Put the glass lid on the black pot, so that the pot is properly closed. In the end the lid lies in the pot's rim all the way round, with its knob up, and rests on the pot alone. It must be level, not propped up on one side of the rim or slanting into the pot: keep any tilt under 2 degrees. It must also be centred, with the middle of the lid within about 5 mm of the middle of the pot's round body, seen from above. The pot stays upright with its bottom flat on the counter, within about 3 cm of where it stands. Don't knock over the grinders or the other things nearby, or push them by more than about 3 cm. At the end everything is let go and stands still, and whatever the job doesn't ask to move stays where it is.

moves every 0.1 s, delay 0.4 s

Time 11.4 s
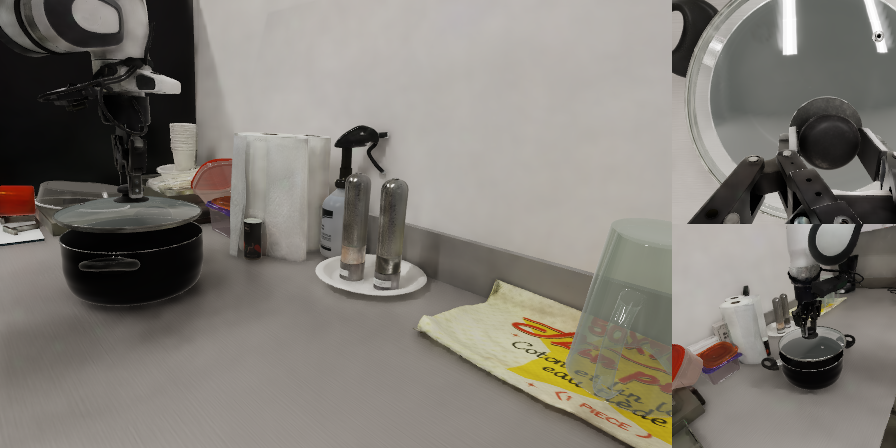C515 R411541436500600499437500578045e364413346

R499510501504501498490
R499509500503501499490
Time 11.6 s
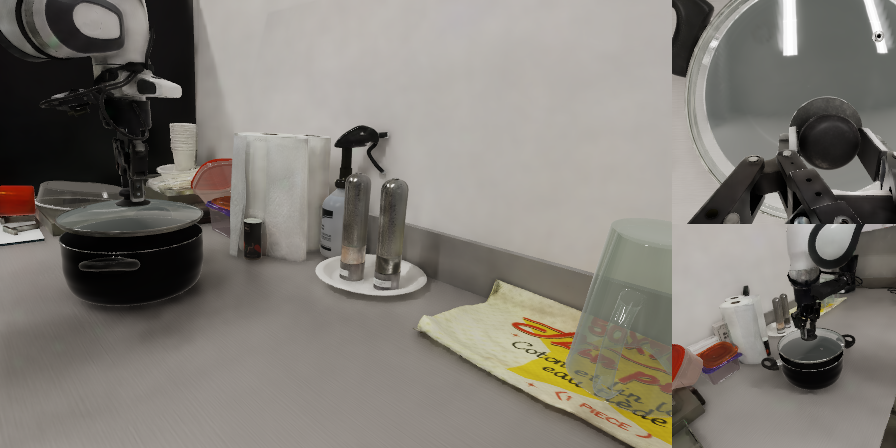C515 R411543437500600500437500578045e365414347

R499508499
R499506499
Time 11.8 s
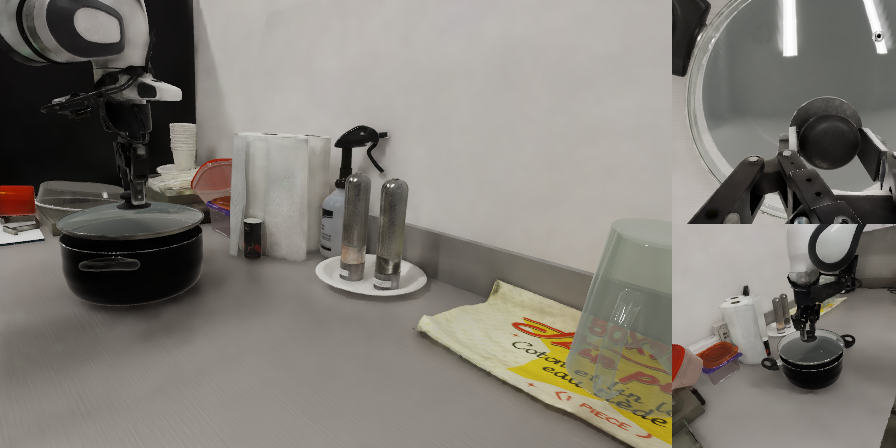C515 R411544437501600501437500578045e365414348

R499505500
R499504500
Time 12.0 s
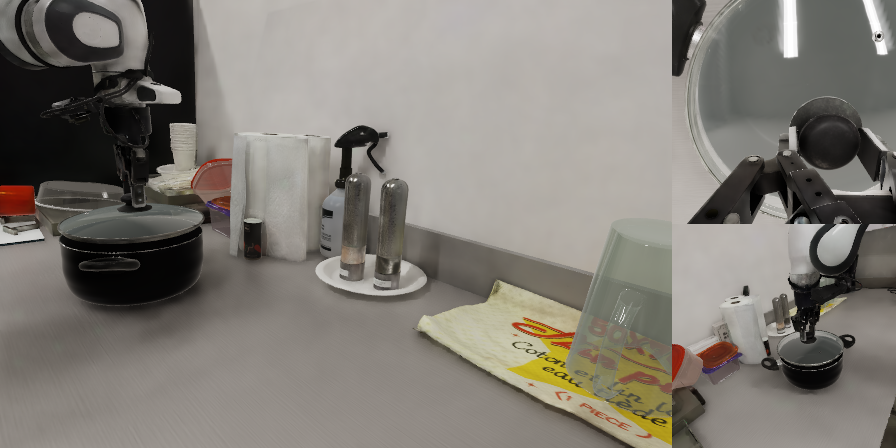C515 R411545437501600502437499578045e366415349

R499504500
R499503500
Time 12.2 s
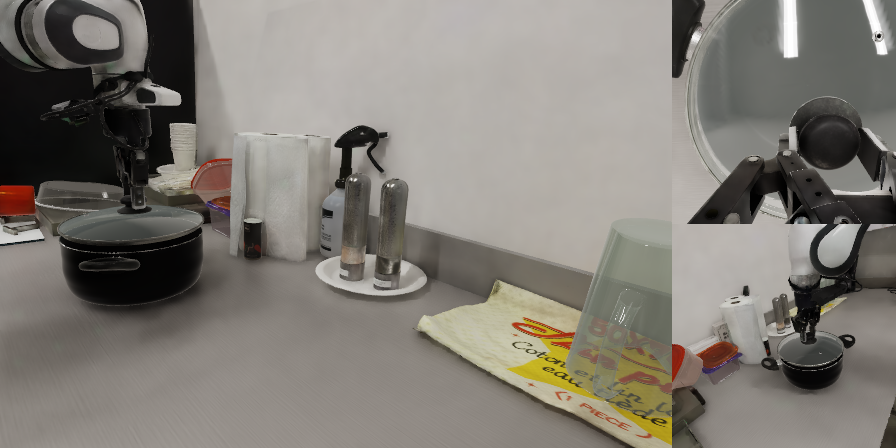C515 R411546437501600502437499578045e366415349

R499503500
R499503499
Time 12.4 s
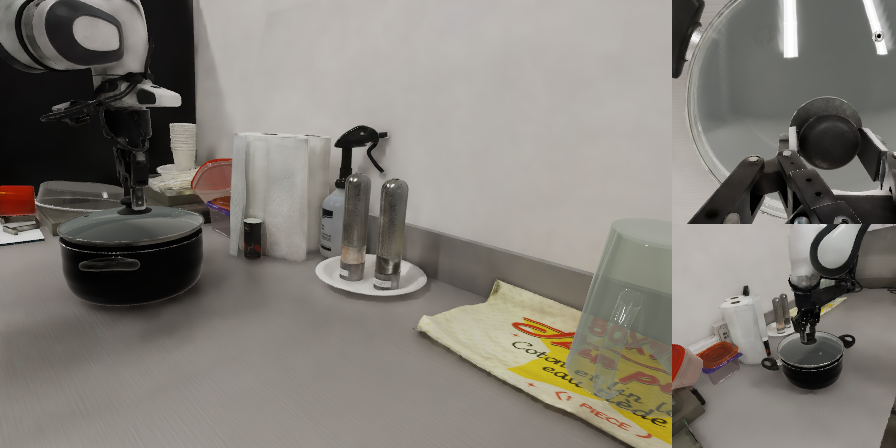C515 R411546437501600502437499578045e366415349

R499502499
hold
hold
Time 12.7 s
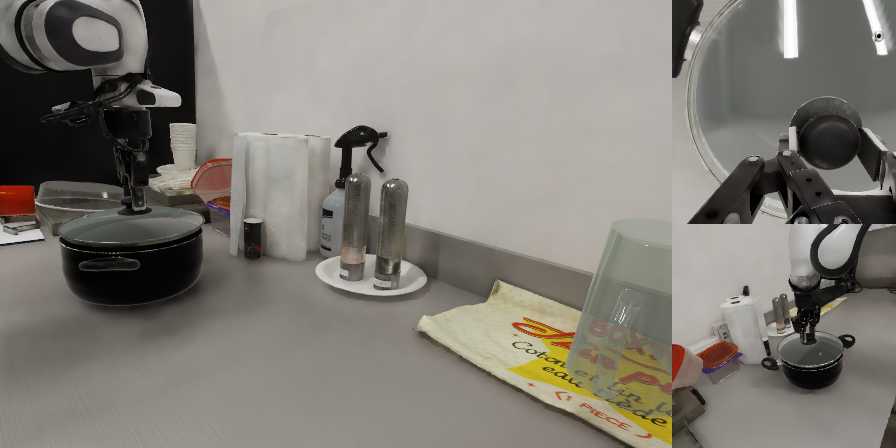C515 R411546438501600502437499578045e366415349

hold
hold
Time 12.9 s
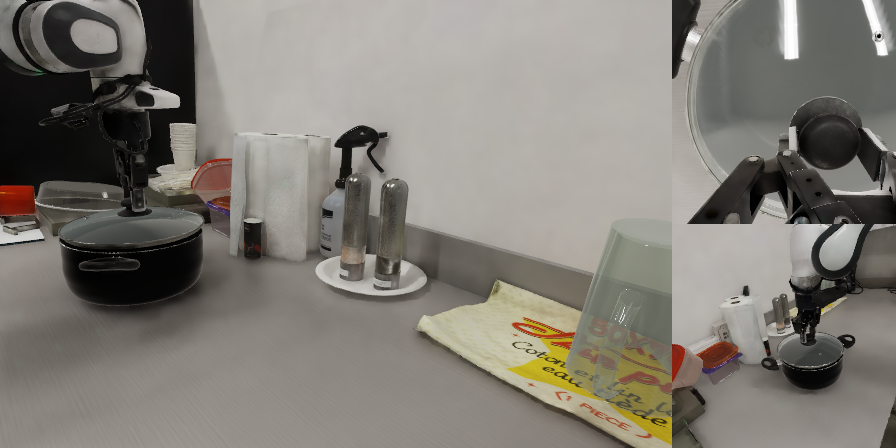C515 R411547437502600503438498578045e366415349

hold
hold
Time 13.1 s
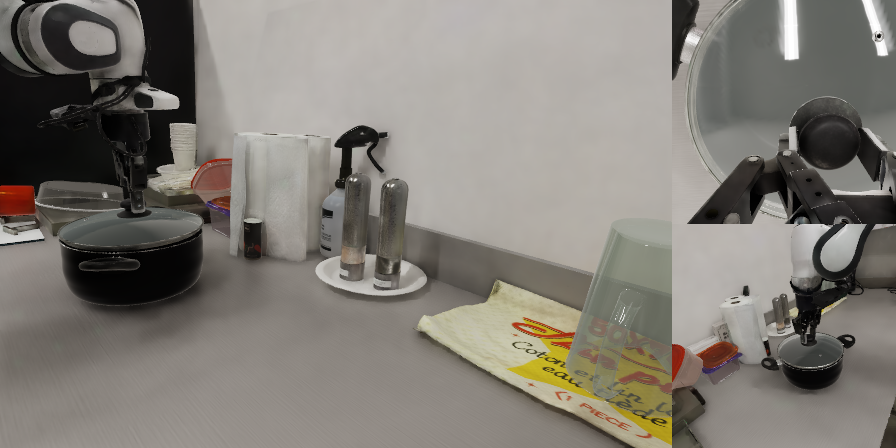C515 R411547437502600504438498578045e366415349

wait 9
R499501497
R498502496
R498503495
R498504494
R498504494
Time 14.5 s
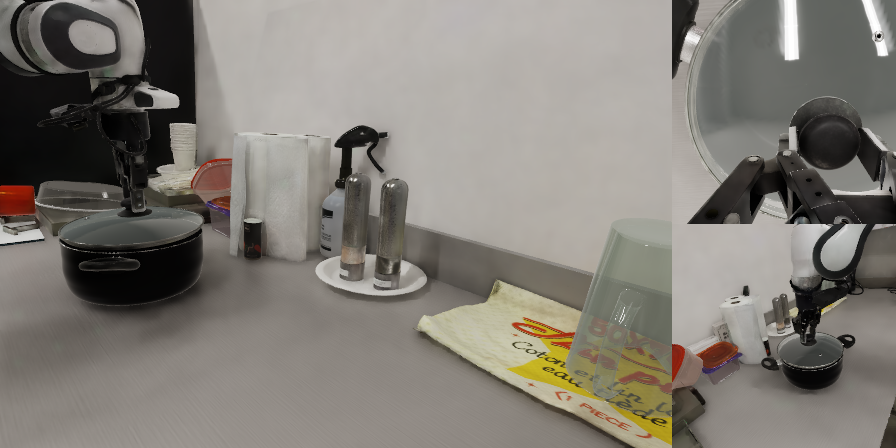C515 R411547438502600504438498578045e366415349

R498504495499500500490
R499505496
R499505497
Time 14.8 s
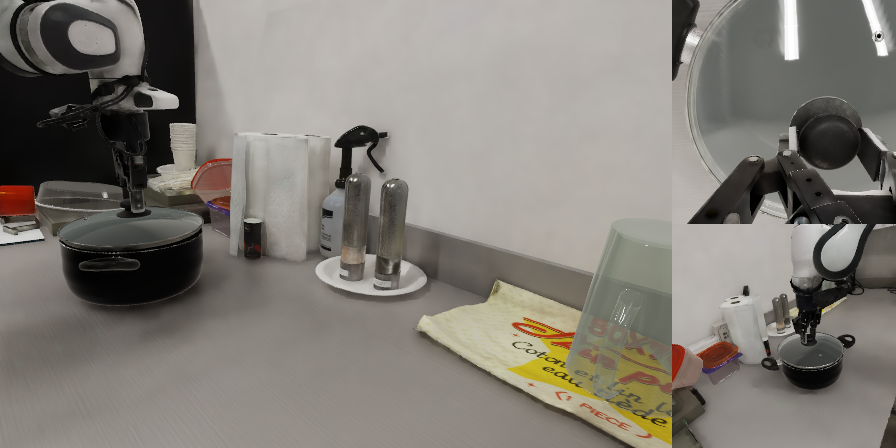C515 R411547437502600504438498578045e366415349

R499507497
R499508497499500501490
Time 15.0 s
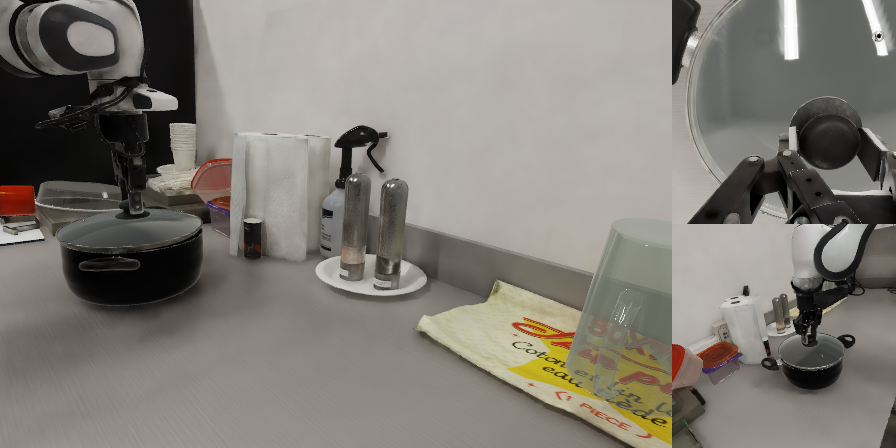C515 R411548437502600503438498578045e366415349

R500509498
R500510498
R500510498
R500510498
R500510498
R500510498
R500510498
R500510498
R499509498
R500500500500500500490
R500500500
hold
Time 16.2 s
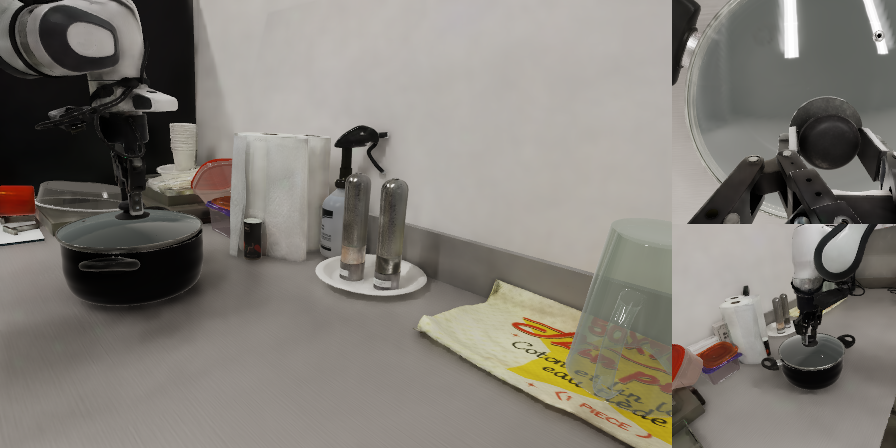C515 R411548437502600503438498578045e366415349

hold
R500500500500500500525
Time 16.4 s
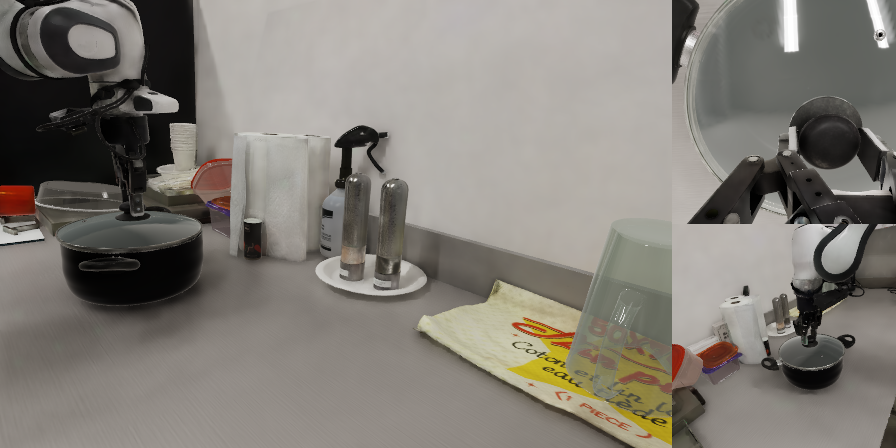C515 R411549437502600503438498578045e366415349

R500500500500500500525
R500500500500500500525
R500499500500500500519
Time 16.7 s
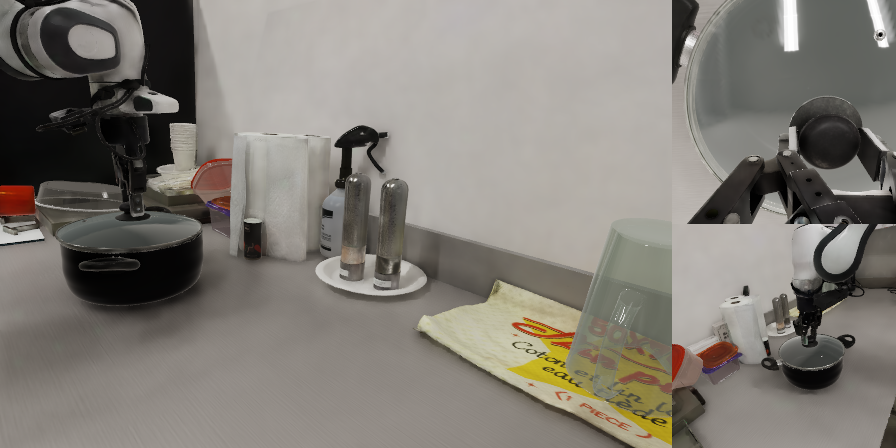C515 R411549437502600503438498578045e366415349

R500498501500500500510
R500498502
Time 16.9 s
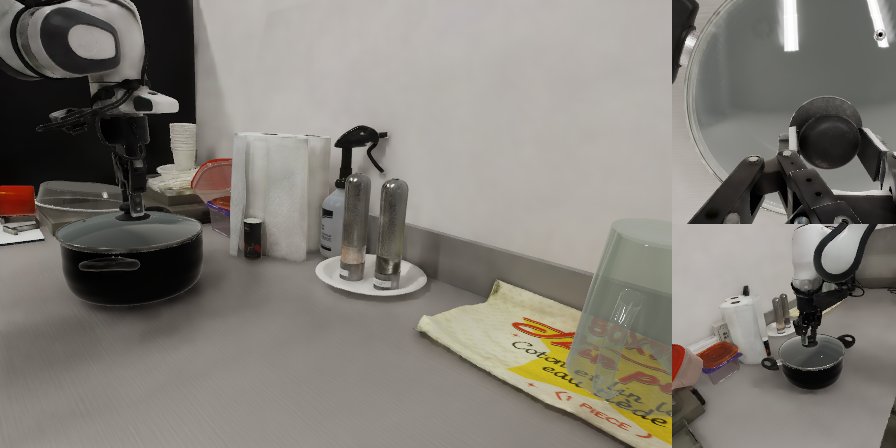C515 R411549437502600503438498578045e366415349

R500498502
R500498502
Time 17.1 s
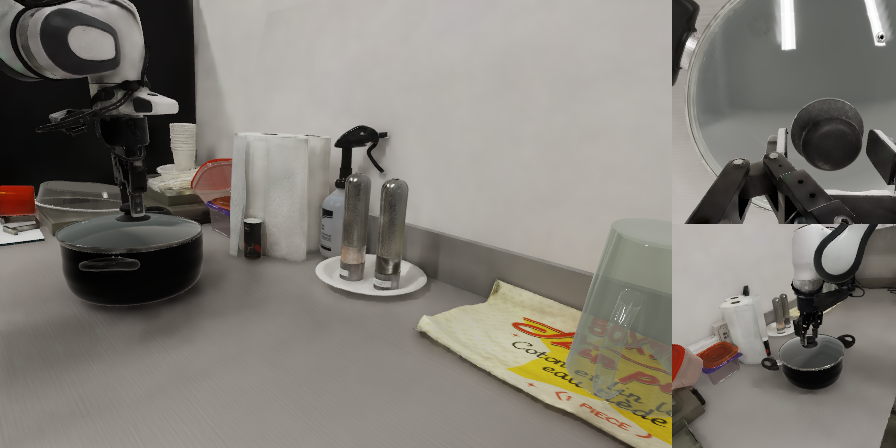C515 R411549436501600503438498578059e366415349

R500498502
R500498502
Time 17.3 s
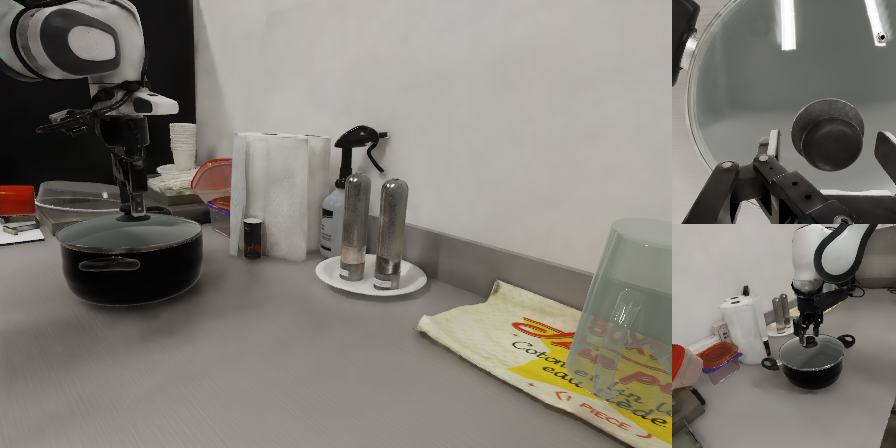C515 R411549436501600503438498578070e366415349

R500498502
R500498501
hold
R499499500500500500513
R499499500500500500513
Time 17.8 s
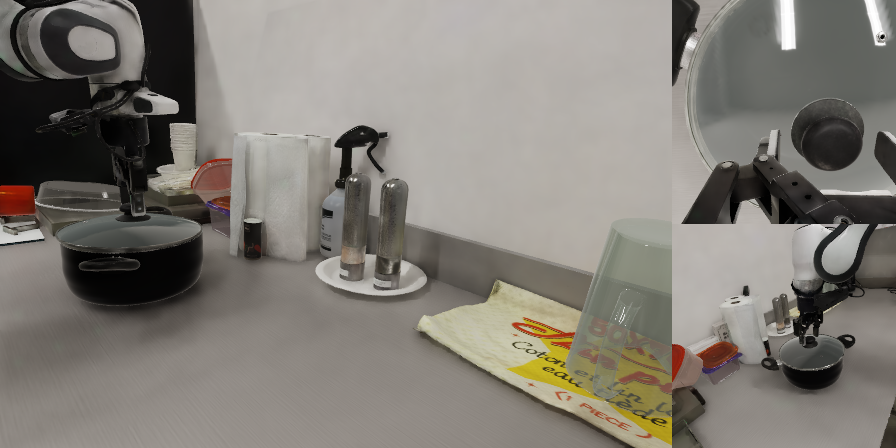C515 R411549436501600503438498578070e366415349

R499499500500500500512
hold
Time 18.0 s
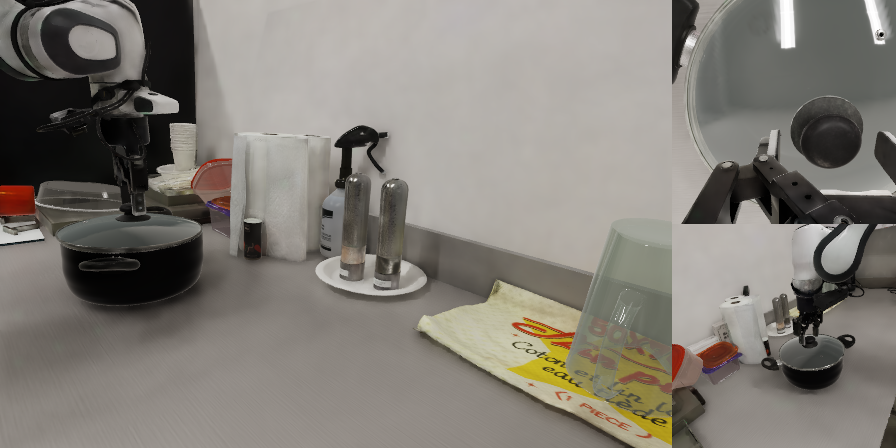C515 R411549437502600503438498578070e366415349

hold
hold
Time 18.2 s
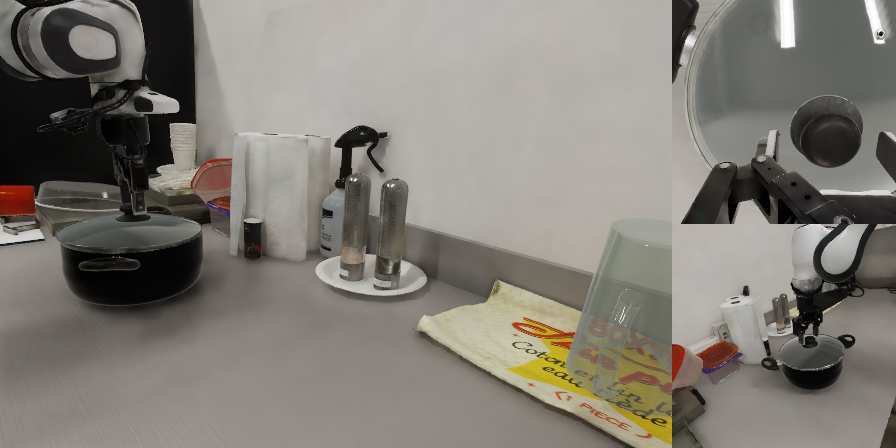C515 R411549437502600503438498578076e366415349

hold
hold
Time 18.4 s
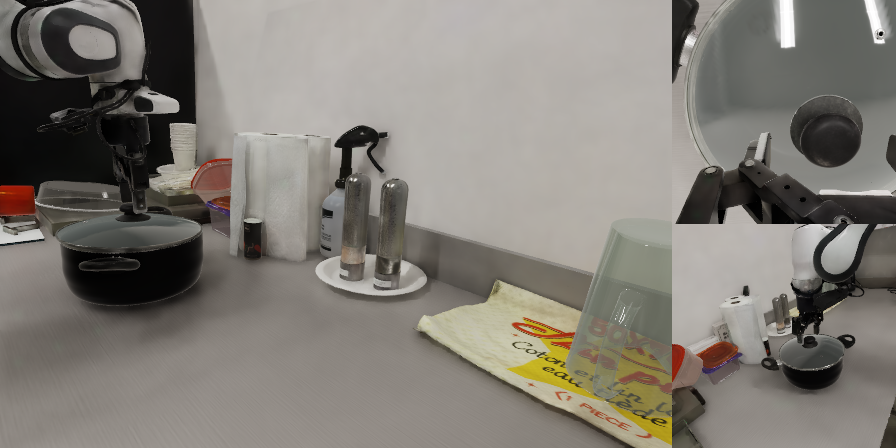C515 R411549437502600503438498578083e366415349

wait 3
R500491499
R500482499499500501500
R500463499498499501500
R500448500
R499450501498499501500
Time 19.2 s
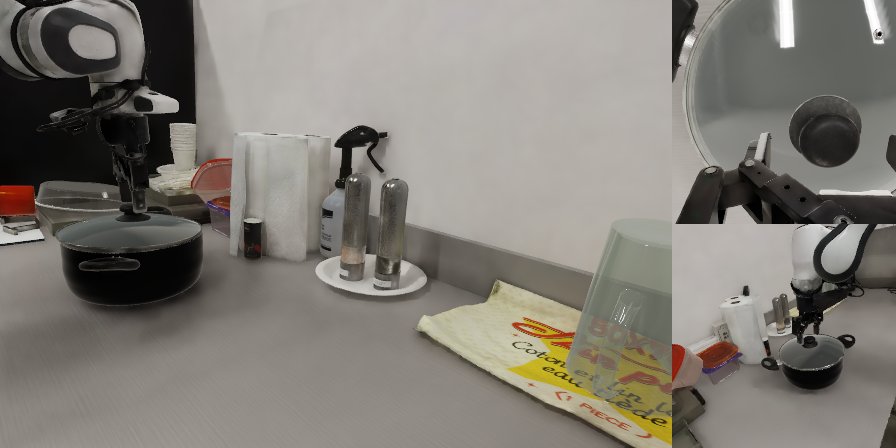C515 R411549437502600503438498578083e366415349

R498459500498499502500
R497477500
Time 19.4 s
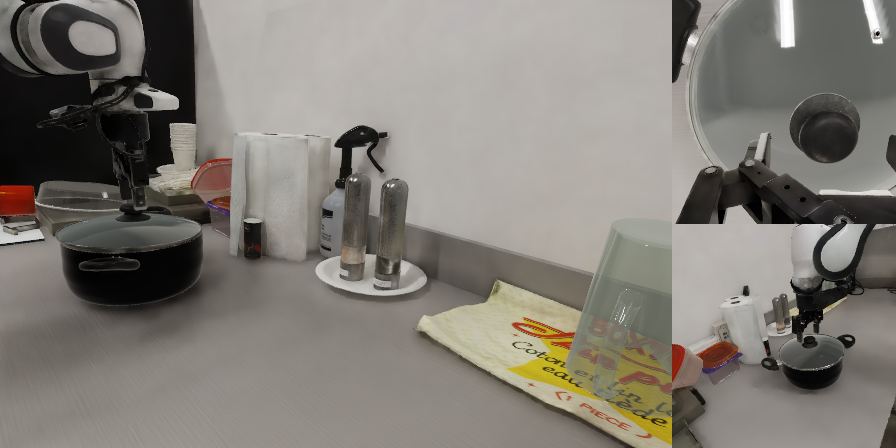C515 R411547437502600503438498578083e366415349

R498492500
R498501501
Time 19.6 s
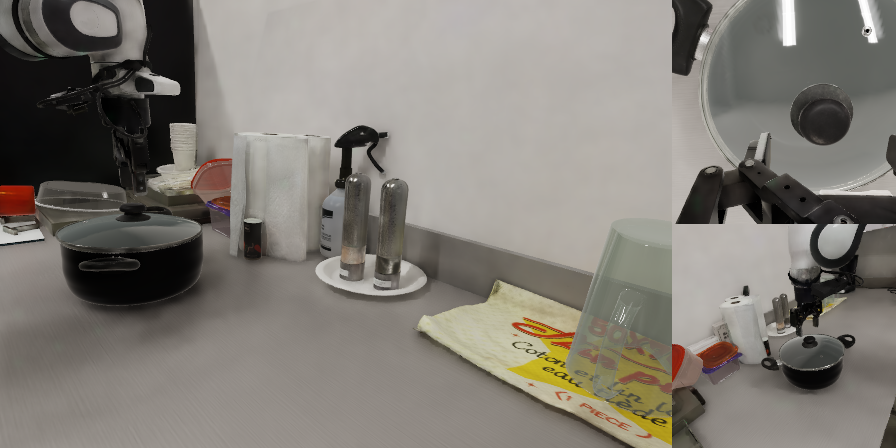C515 R412539437502600502438500578083e364413346

R498504501
R498504502
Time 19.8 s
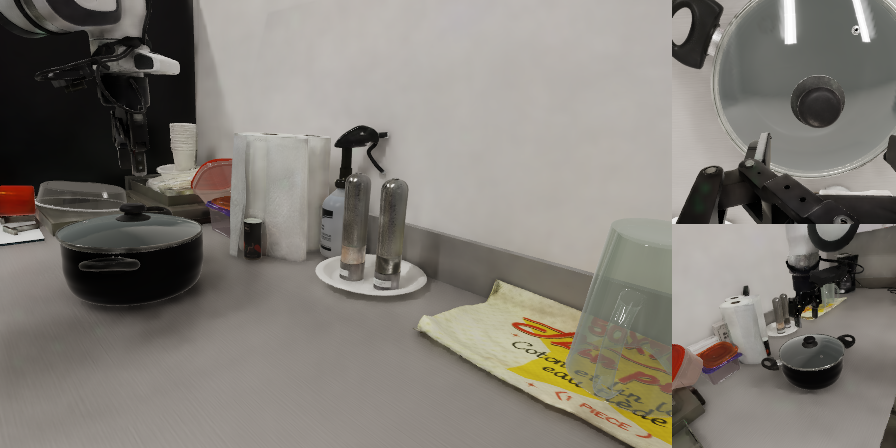C515 R412532437502600501438501578083e362411343

R498504502
R498504502
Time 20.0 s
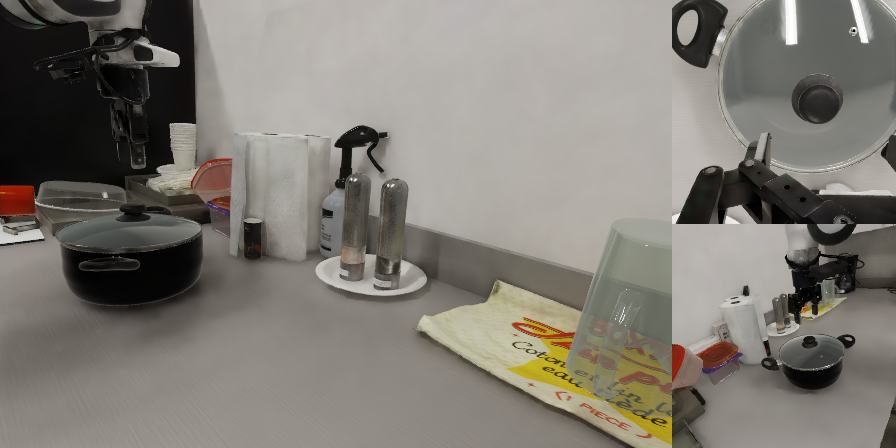C515 R411530437502600500438501578083e361411342

R499504502
R500504502
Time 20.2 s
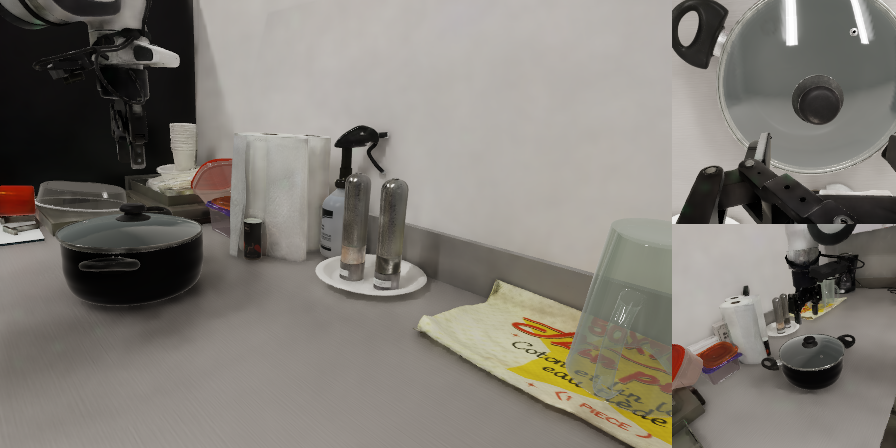C515 R411530437502600500438501578083e361411342

R501503502
R502501502
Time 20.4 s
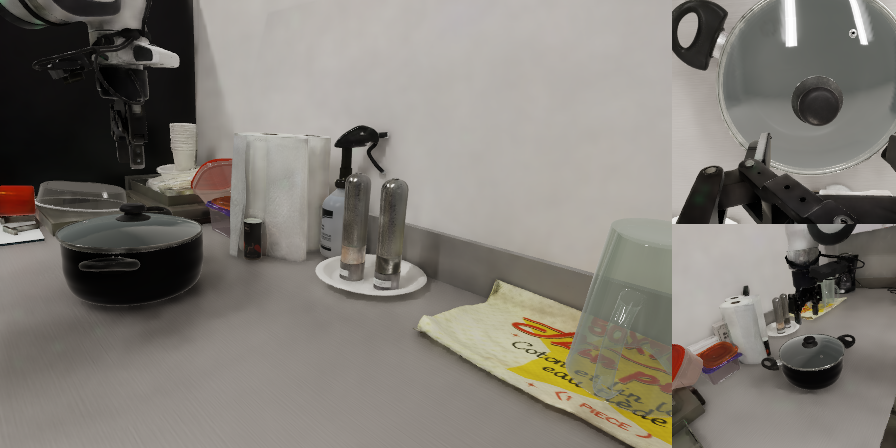C515 R411530437501600500438501579083e361411342

R502500502
R502499501
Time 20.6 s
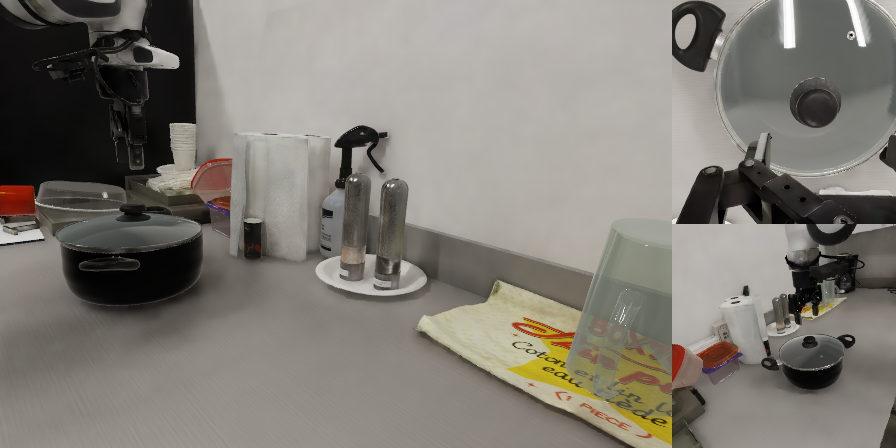C515 R411531437500600500438500578083e362411342

hold
hold
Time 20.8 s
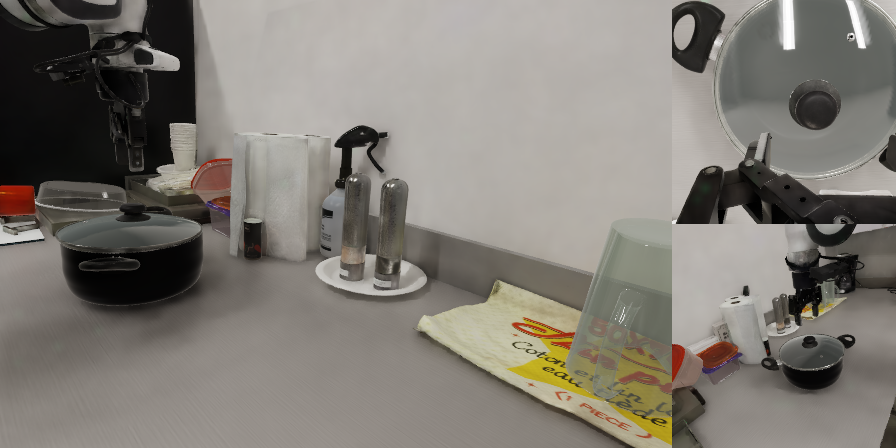C515 R410531437500600500437500578083e362411343

hold
hold
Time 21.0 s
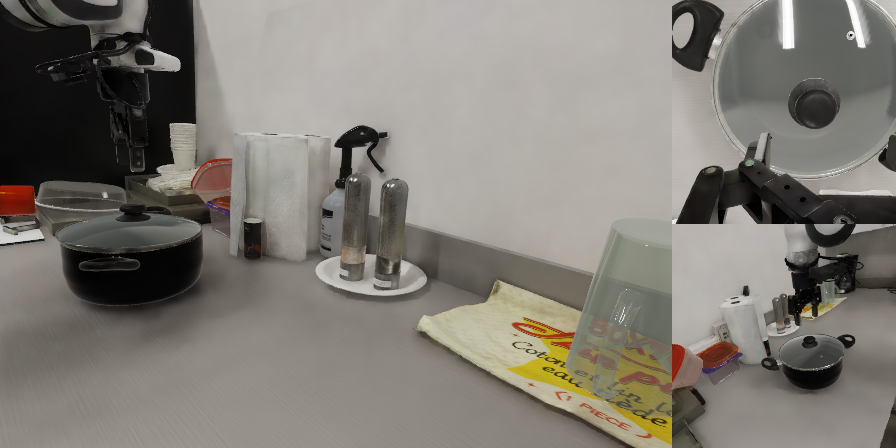C515 R411531437500600500437500578083e362411343

hold
hold
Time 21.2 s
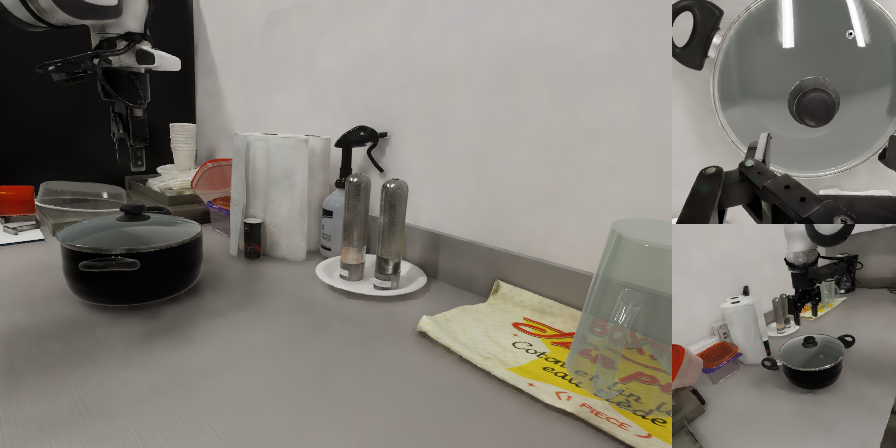C515 R411531437500600500437500578083e362411343

hold
R499507499
R499514499
R500526498
R500533499
R500532498
R500529498
R501524499
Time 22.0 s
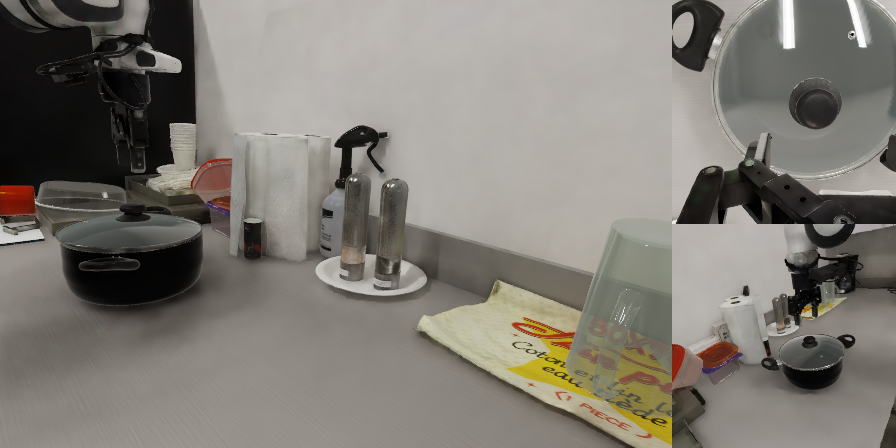C515 R411532437499600500437500578083e363412344

R501520499
R501515499
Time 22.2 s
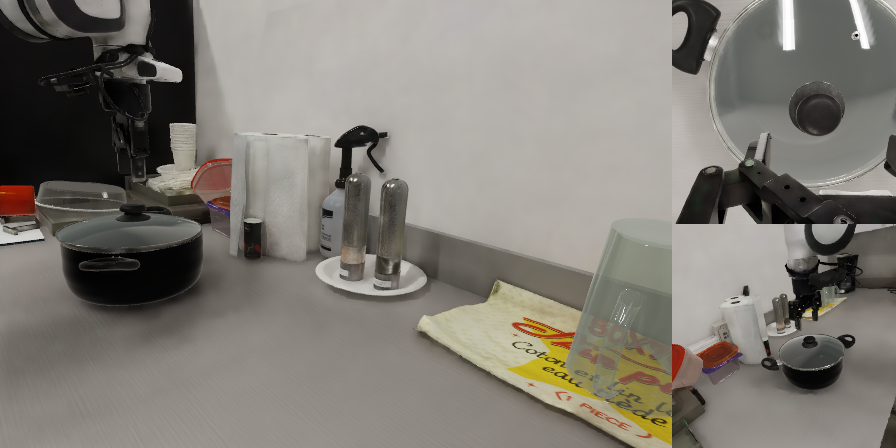C515 R411537437499600499437500578083e364413345

R501513498
R501512498
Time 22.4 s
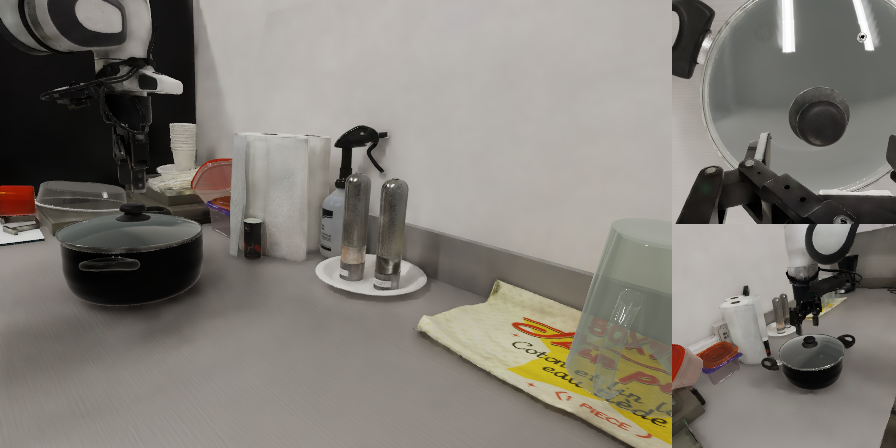C515 R411540437498600499437500578083e365414347

R501511498
R501511497
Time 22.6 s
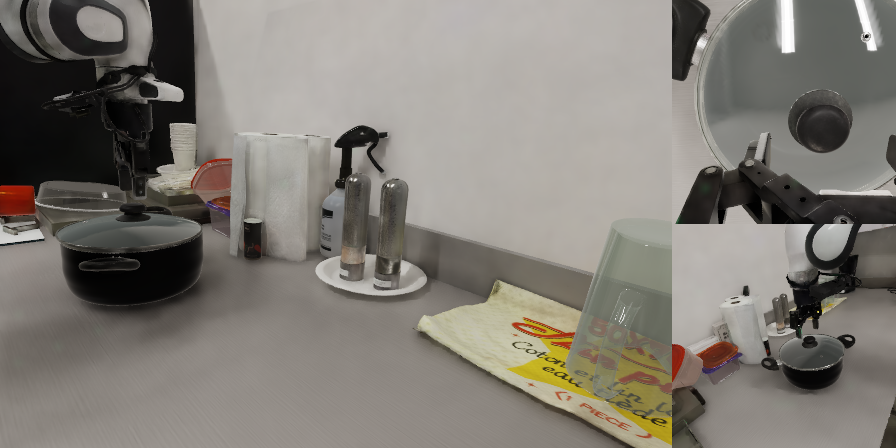C515 R411543437498600499437500578083e366415348

R501510497
R501509497
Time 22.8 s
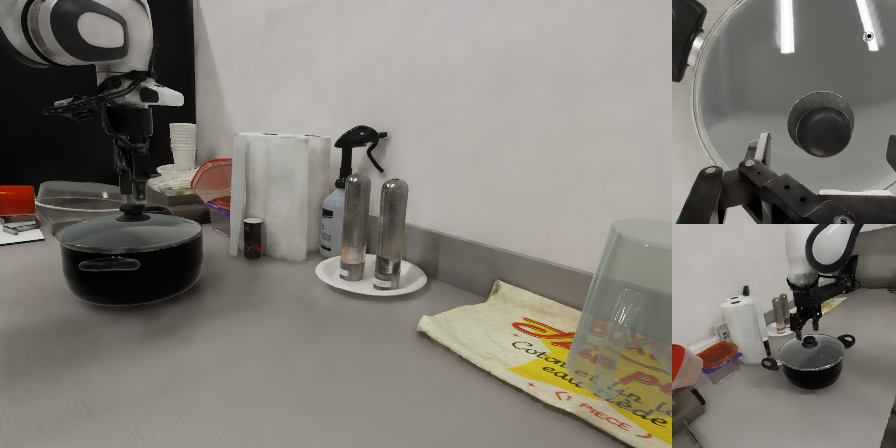C515 R411545437498600499437499578083e366415349

R502507497
R502505497
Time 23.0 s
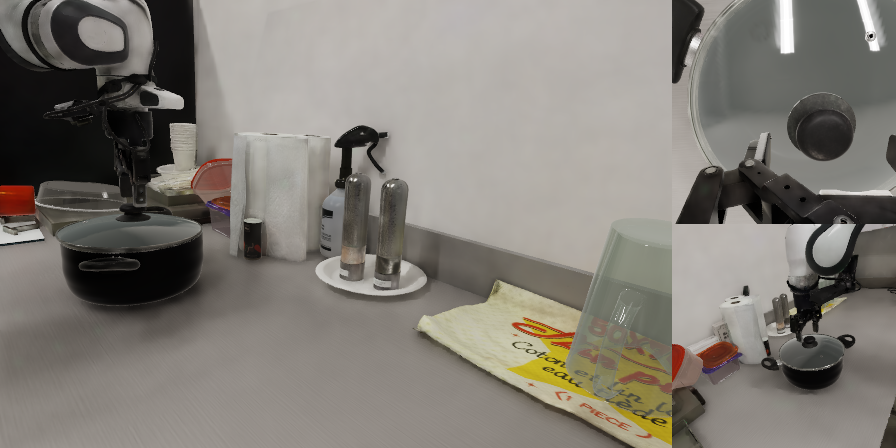C515 R411546437498600499437499578083e367416350

R502503497
R502502497
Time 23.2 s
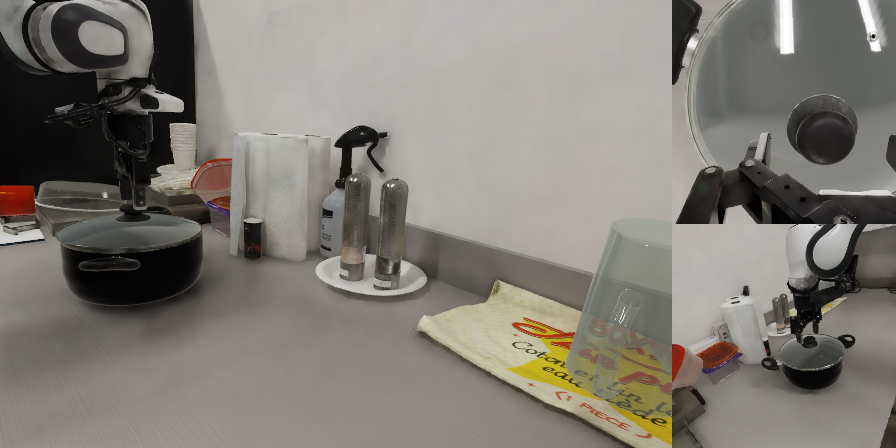C515 R410548437498600499437499578083e367416350

R501502498
R501502497
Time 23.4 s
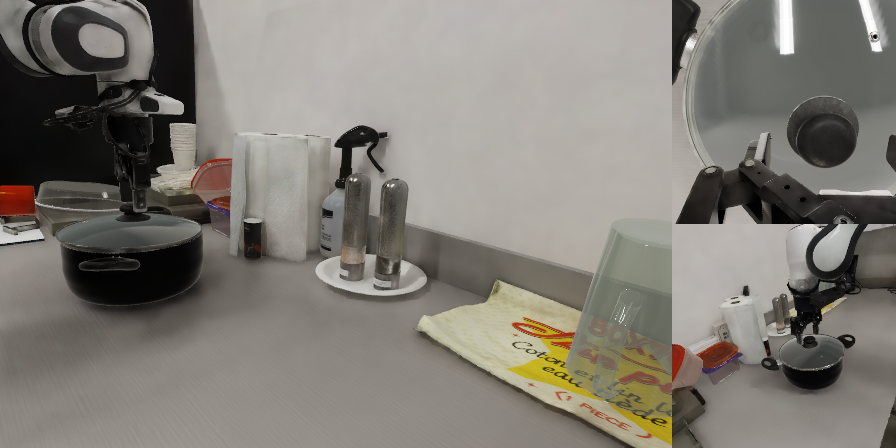C515 R410549437498600499437499578083e367416351

R501501497
R501500497
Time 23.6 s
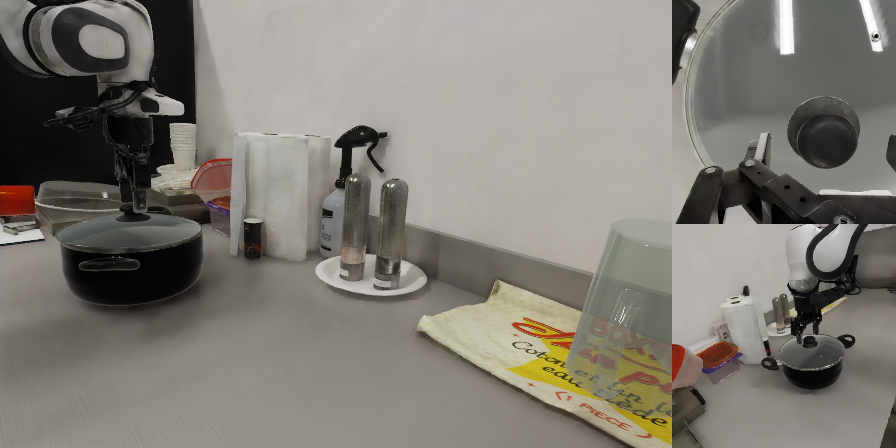C515 R411549437498600500437499578083e367416351

R501498498
R501498499
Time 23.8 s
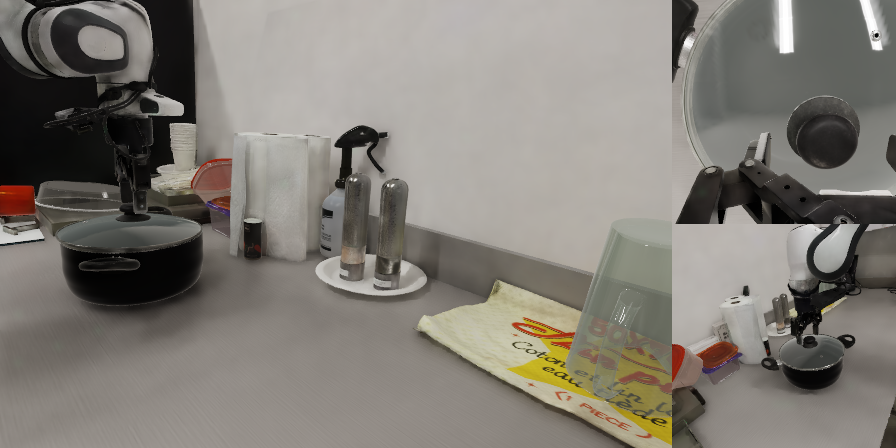C515 R411549437498600500437499578083e367416351

R501497499
R500497499
